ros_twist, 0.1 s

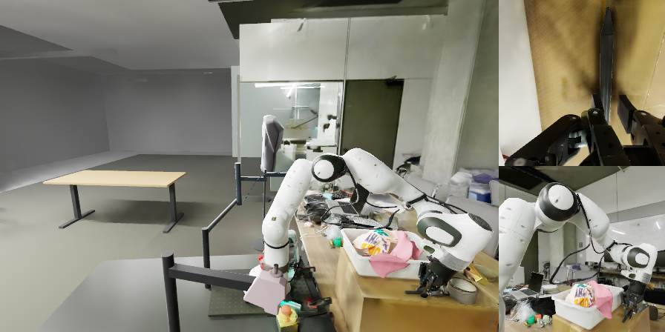R 522 -208 280, -20 27 -94, -6 -96 -26, 17. Camera -115 -976 913, -1 98 -20, 100 1 0

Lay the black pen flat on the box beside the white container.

twist: {linear: {x: 0.004, y: 0.003, z: 0.000}, angular: {x: 0.00, y: 0.00, z: 0.00}}
gripper: {position: 0.018}
